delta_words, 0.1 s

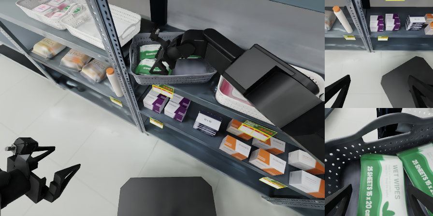R -30 422 454, -72 68 15, 22 2 98, 89. L -268 405 76, 33 71 62, 88 1 -48, 93. Base. Camera 466, 0 87 50, 100 0 0

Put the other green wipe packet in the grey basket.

R right 3 up 35 cw 1 open 2 L right 0 open 1 B500500500
